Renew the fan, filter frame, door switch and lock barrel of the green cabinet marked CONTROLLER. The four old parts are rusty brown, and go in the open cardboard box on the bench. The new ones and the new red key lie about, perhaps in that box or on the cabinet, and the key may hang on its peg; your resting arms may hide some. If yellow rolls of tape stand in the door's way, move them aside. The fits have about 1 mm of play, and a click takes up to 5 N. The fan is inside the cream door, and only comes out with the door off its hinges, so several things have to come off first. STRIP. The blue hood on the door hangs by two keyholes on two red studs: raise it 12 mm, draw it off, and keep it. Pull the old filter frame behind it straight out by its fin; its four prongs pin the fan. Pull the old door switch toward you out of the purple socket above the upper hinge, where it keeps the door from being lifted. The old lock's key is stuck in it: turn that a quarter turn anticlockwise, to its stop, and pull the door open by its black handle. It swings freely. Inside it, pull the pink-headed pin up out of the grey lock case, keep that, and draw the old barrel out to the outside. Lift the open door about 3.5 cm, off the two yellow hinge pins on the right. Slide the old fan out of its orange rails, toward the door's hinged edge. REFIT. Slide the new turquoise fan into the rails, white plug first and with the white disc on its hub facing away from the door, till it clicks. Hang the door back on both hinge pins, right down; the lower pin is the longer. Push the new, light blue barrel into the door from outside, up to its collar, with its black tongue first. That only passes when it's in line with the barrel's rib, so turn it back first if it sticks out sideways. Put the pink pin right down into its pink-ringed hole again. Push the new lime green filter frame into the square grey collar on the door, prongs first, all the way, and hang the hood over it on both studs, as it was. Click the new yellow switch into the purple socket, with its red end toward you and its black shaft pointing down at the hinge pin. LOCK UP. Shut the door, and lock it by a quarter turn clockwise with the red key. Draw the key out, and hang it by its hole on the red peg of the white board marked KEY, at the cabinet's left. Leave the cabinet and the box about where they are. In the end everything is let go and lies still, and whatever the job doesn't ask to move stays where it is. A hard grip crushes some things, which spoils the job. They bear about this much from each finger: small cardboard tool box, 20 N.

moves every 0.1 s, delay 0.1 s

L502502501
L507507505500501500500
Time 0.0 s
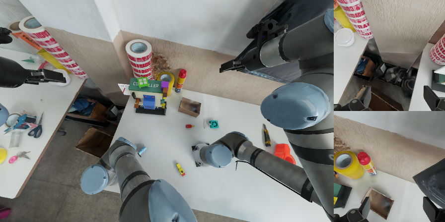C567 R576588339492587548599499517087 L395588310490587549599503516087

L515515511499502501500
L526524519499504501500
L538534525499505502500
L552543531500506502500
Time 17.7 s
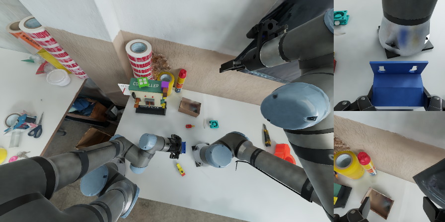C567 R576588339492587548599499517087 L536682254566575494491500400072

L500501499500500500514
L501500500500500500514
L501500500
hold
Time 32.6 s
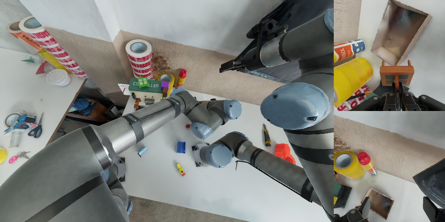C567 R576588339492587548599499517087 L548652320467586539501541409007

L554521528484523525493
L545520522486520521493
L535518517488516517493
L525514512491512513493
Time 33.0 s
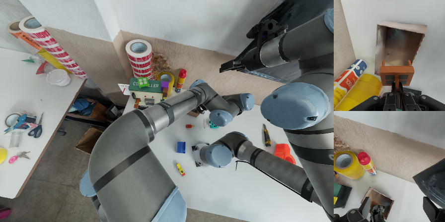C567 R576588339492587548599499517087 L559657326458584535479528406007

L516509507494508508493
L509505504496504505493
L504503502498502503493
hold
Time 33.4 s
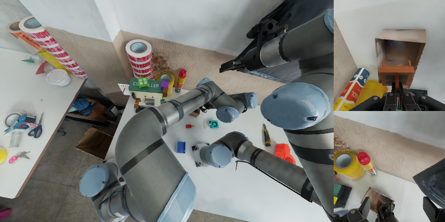C567 R576588339492587548599499517087 L562658327455583534473523407007

hold
hold
hold
hold
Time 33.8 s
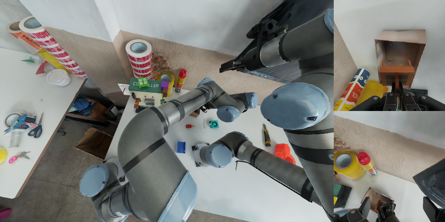C567 R576588339492587548599499517087 L562659327454583533472522407007

hold
L499506500
L499512500
L499517500
L499522500
L499524500
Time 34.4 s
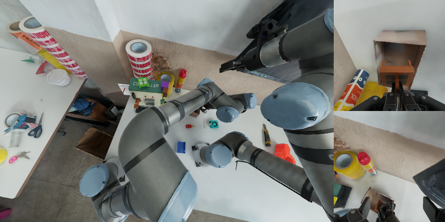C567 R576588339492587548599499517087 L562661327454583533472522407007

L500525500
L500525500
L500526500
L499526500
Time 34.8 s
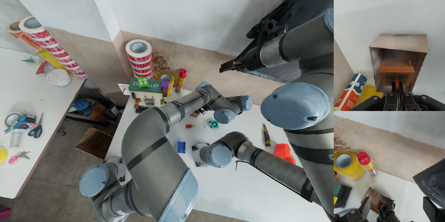C567 R576588339492587548599499517087 L562667327454583533472522407007

L499526500
L499520500
L499520500
L499521500
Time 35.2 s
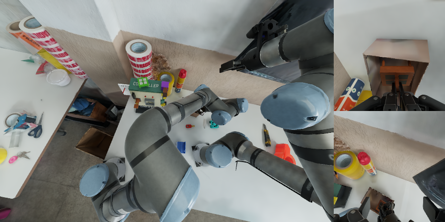C567 R576588339492587548599499517087 L562672327454583533472522407007

L499517500
L499515500
L500513500
L500510500
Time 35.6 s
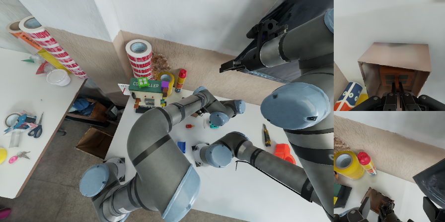C567 R576588339492587548599499517087 L562676327454583533472522407007

L500507500
L499504500500500500514
L499503500500500500511
L499502500500500500511
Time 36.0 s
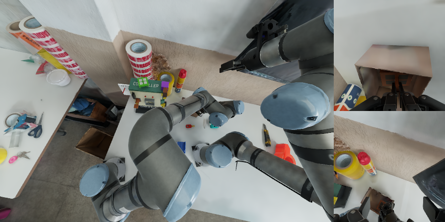C567 R576588339492587548599499517087 L562678327454583533472522407010

L499501500500500500511
hold
hold
hold
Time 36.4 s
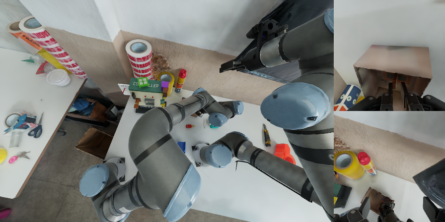C567 R576588339492587548599499517087 L562678327454583533472522407018

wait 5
L501493500
L501487500
L502481501
L502477501
L502475500
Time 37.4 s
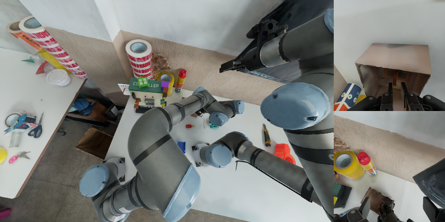C567 R576588339492587548599499517087 L562676327454582533472522407018

L501474500
L501474500
L501478500
L501478500
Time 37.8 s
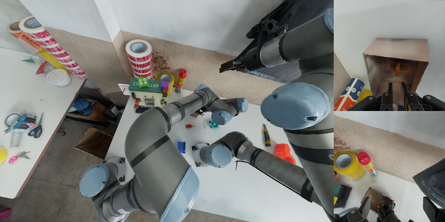C567 R576588339492587548599499517087 L562669327454582533472522407018

L501478499
L501476499500500499500
L502475498
L502479498
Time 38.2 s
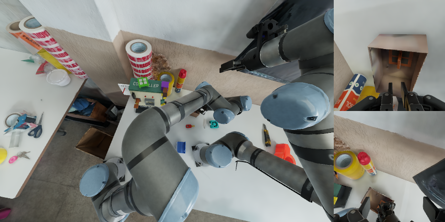C567 R576588339492587548599499517087 L562665327454583533472522407018

L502482494501499496500
L503484489501498494500
L504485484501498492500
L504489485501498493500
